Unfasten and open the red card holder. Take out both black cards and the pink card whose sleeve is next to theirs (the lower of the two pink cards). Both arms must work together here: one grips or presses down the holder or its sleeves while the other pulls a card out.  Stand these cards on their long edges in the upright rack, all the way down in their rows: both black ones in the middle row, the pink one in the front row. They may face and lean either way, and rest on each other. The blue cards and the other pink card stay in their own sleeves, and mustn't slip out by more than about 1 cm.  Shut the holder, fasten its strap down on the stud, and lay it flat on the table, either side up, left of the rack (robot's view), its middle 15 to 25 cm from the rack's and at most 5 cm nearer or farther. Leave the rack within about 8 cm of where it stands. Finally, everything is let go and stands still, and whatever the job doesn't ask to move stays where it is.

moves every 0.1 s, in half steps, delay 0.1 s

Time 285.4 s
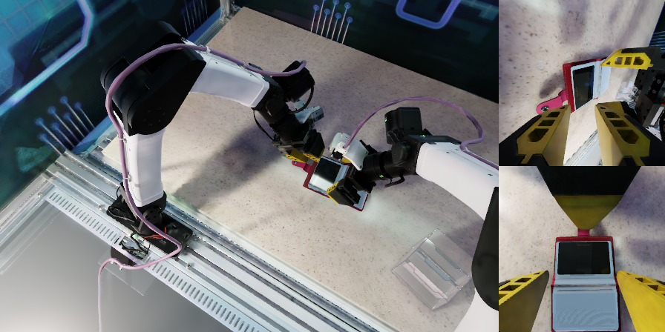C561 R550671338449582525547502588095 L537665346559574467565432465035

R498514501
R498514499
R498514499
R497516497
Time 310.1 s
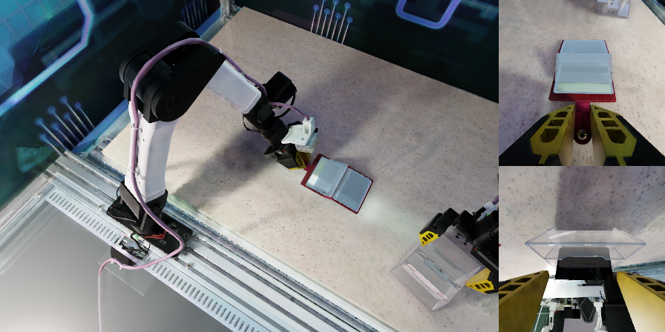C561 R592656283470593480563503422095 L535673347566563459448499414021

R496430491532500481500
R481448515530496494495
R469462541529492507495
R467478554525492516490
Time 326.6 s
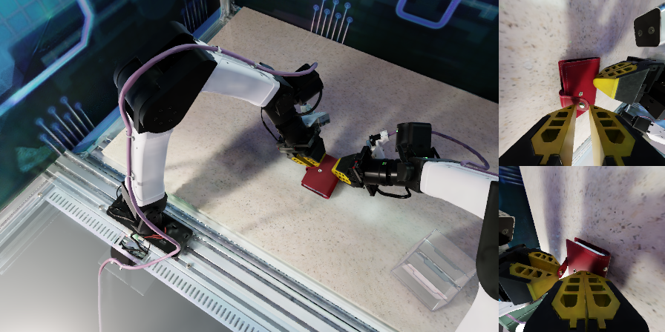C561 R548671342433563539554578468000 L538667343553576463565435461019

R501504496 L535532491502504491500
R501504496 L533532491502504491500
R501502496 L529530492502504491500
R501504496 L516524500
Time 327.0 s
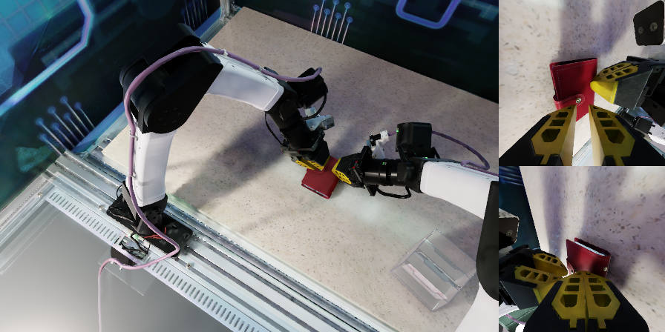C561 R548671342433563539554578468000 L542668341554575462563434459019

R501504496 L509522504
R501504496 L504522501
R501504496 L502522499
R501504496 L502520499
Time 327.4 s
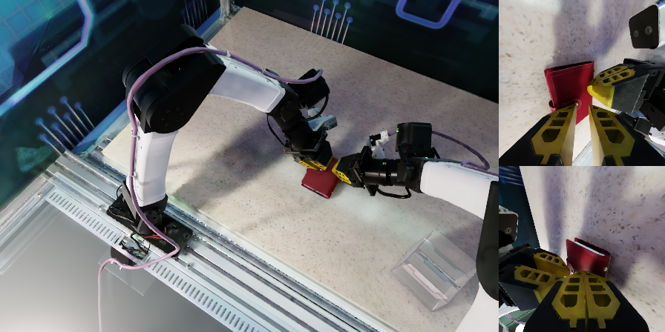C561 R548671342433563539554578468000 L543668342556574462562433459019

R499504496 L500520500
R501502496 L500520500
R501502496 L500520500
R501504496 L500530500
R501504496 L500540500
R501504496 L500538500
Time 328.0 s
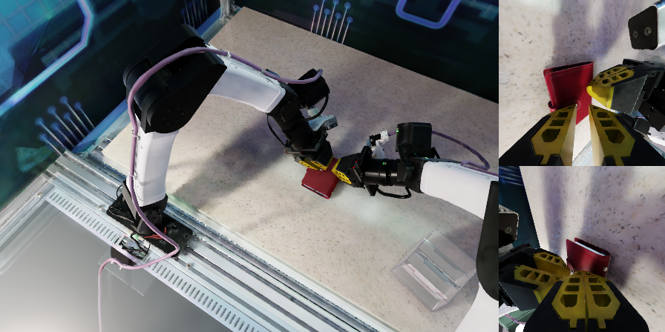C561 R548671342433563539554578468000 L543668342556573462561432460019

R501502496 L500538500
R501502496 L500522500
R501504496 L500508500
R506486492 L498492501
R513470488 L498478501
R524454465496502493540 L475468515506500507512
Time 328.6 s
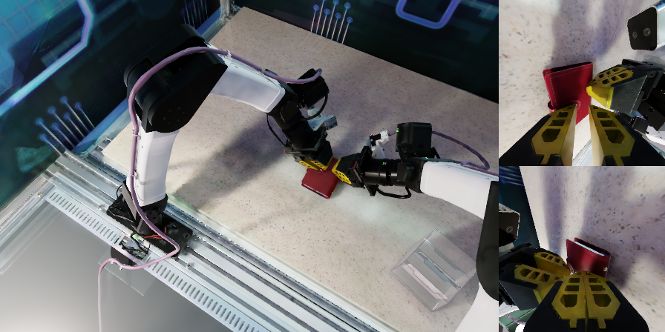C561 R549670342434563540554577468008 L543668342557573461561431461021

R533436444494502485540 L452458531507500511512
R522446443493502487540 L449460528507502511506
R510452427490498486521 L458464521524524496500
R498444422494496485513 L474470511541550481500
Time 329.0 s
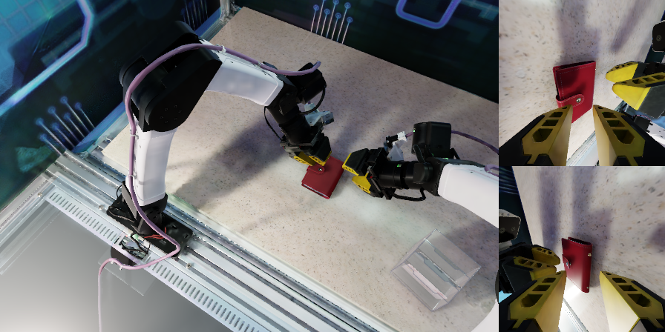C561 R557668336444572541561569461057 L539666345554575462563434459030

R498432414497496482500 L482472503552568470500
R503422415501496481500 L486472504559576464500
R503426415501496479500 L489472505562582461500
R504436412497496480500 L489472505562582461500
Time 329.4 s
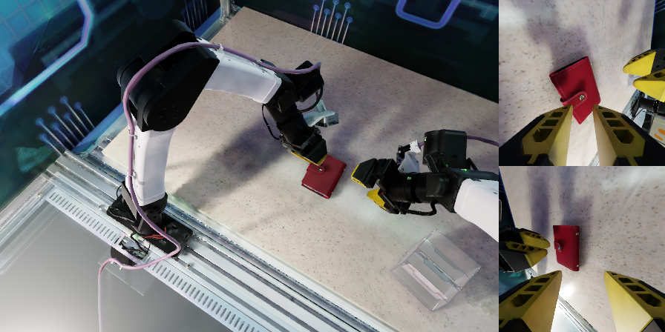C561 R561661324457580541570559459059 L539666344553576461534440428030

R505440408494496479500 L489470505564584461500
R504442404494498479500 L489470505566584458500
R504444404494498479500 L489470505564584459500
R503446402494498479500 L491470504566584458500
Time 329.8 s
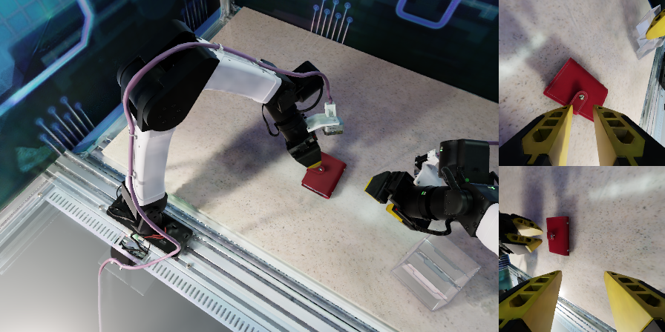C561 R567653311473587542577545455059 L539666344552576462485464408030

R504448404494498479500 L489470505566586458500
R504452404493498479500 L491470504564584459500
R502454402493496479500 L496474499548562471530
R500456399490496478500 L505476495530538482530
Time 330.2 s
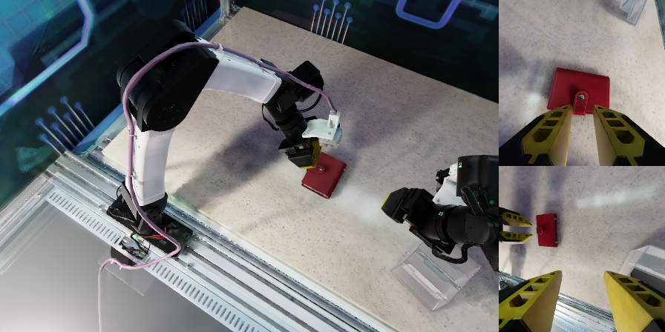C561 R572647301487590541581534451059 L539665344552577462452490413044

R500458399490496478500 L510478491518520489516
R502458396490498478500 L507478494511512493500
R504460398490498478500 L505478495509508496500
R503462402491498480500 L504476499507506496500
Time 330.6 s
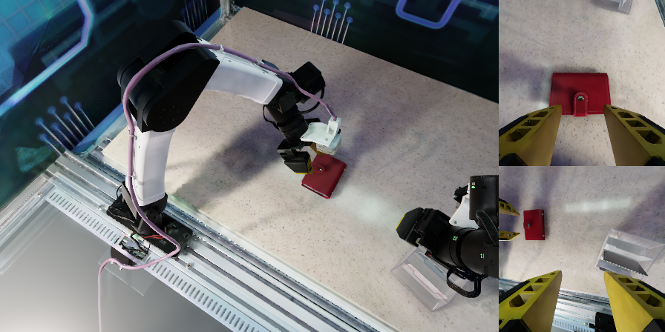C561 R575641288503592539584519449059 L539666343551577463446495416059

R499470424492498486500 L502476501507504496500
R497472435493498489500 L502476501507504496500
R496470443496498493500 L502478501507504496500
R493466448498498494500 L502478499505504497500
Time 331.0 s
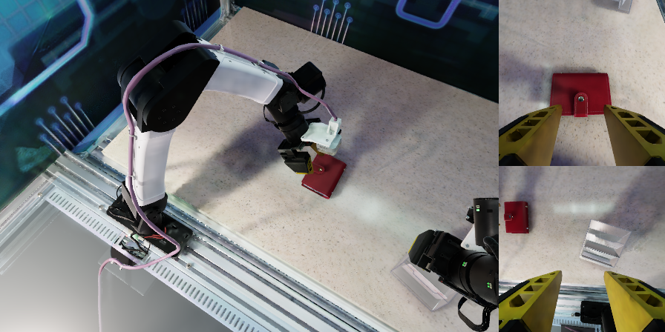C561 R579639279514593534585507447059 L539665343551578463446496416059

R490464455501498496500 L499480498
R490466463 L498486499
R490468468504500501500 L495494497
R488468470504500501500 L495502495
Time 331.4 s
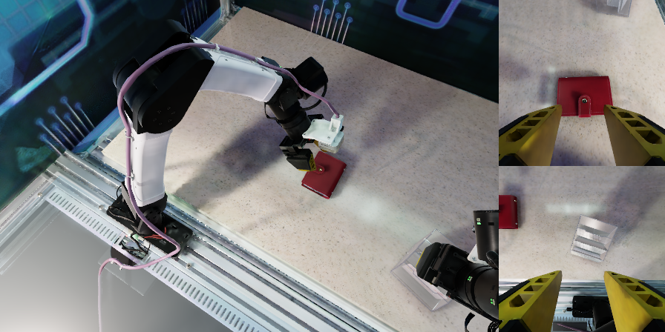C561 R580638274520593532585500447059 L540662344553577465444501417059

R487468472507498502500 L495504495
R487468474507498502500 L497504497
R487470474505498505500
R482472480505498505500
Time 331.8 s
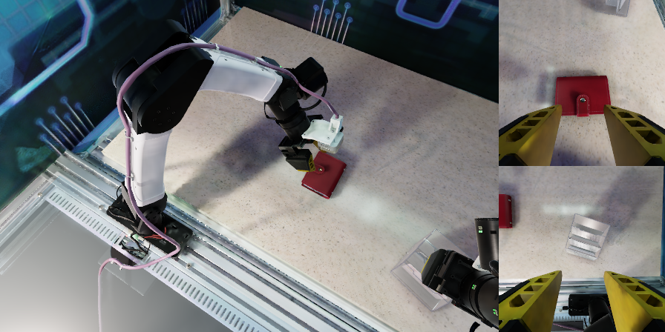C561 R581636271524592532584497446059 L540662343552577464444499417059

R482474486506498507500
R480476489506496509500
R481478490507498511500
R481478490507496511500
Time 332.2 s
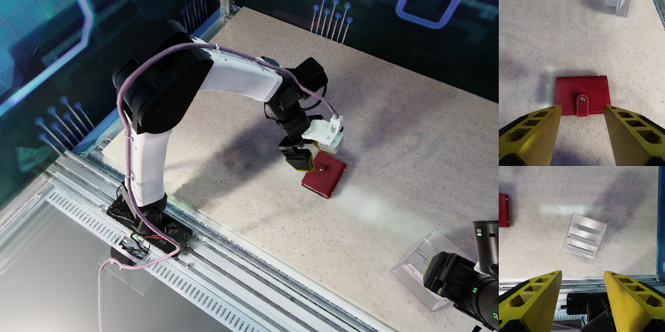C561 R581636270525592531584495446059 L540662343552577464444499417059

R481478490507496511500
R481480492507496511500
R480492495503496510500
R483500496500496508500
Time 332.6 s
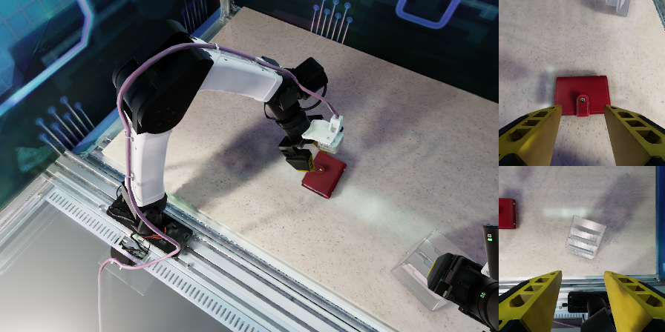C561 R581633269523591534584499446059 L540662343552577464444499417059

R487504499500498506500
R494502500
hold
hold
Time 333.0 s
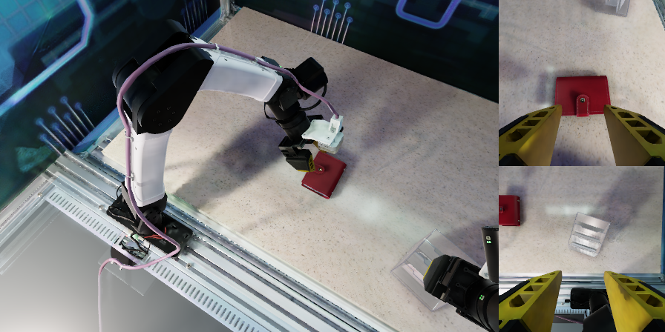C561 R579633269520592534585501447059 L540662343552577464444499417059

hold
hold
L506512498501496498495
L510518497503494495495
L512526497503492495490
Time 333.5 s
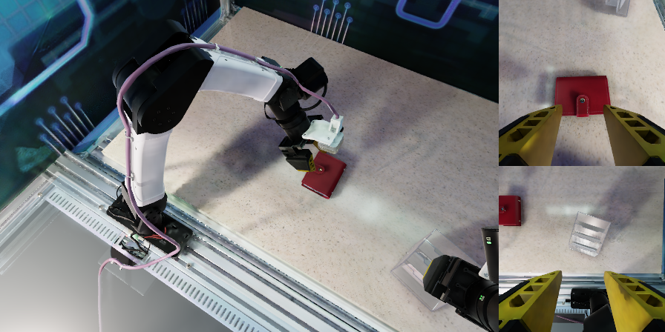C561 R579633269520592534585501447059 L540663343553577465445499417055

L510524499503492495490
L512522505503494495490
L508522506501494498490
L505524505500496500492
